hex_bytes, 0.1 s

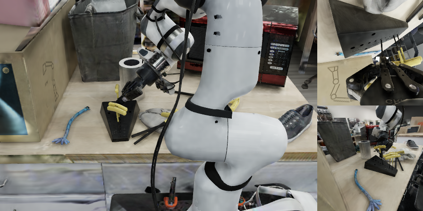R -139 594 970, -70 57 -43, 34 -26 -90, 4. Camera 687, 0 53 85, 100 0 0

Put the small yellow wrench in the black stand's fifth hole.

8067FA80B800800800FFF
